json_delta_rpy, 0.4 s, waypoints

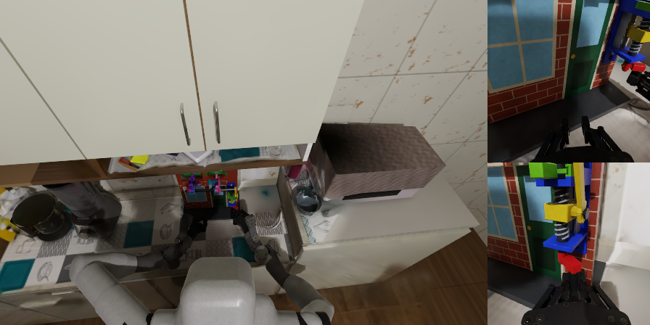R 550 -21 84, 89 46 1, 46 -89 0, 12. L 503 139 80, 86 -43 -27, -40 -90 16, 18. Camera -78 -32 1231, 63 -2 -77, -1 -100 2

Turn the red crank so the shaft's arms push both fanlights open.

{"right": {"position": {"x": -11.0, "y": 20.6, "z": -1.0}, "rotation": {"roll": -0.1, "pitch": 0.3, "yaw": 1.7}, "grip": 0.09}, "left": {"position": {"x": 0.2, "y": 0.2, "z": -0.1}, "grip": 0.24}}
